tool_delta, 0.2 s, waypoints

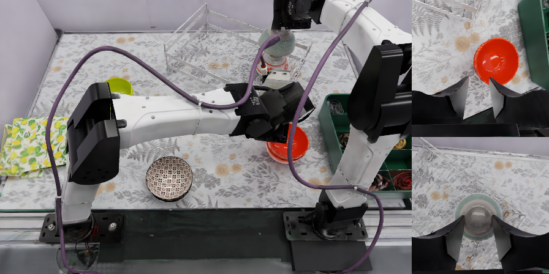R 219 494 661, -11 62 77, 99 3 11, 48. L 161 573 348, 34 75 57, 94 -21 -28, 37. Camera 706, 0 87 50, 100 0 0

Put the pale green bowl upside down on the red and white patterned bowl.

R504500497499500497457 L499494505504501501501
